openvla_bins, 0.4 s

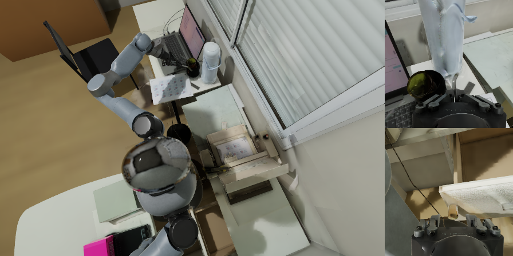R -56 556 1135, 53 -17 83, 35 93 -4, 50. L -70 -417 1209, 70 21 68, -2 96 -27, 6. Camera 1392, 0 -31 -95

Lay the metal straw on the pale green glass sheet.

128 128 128 128 128 128 123 183 205 135 127 159 99 0
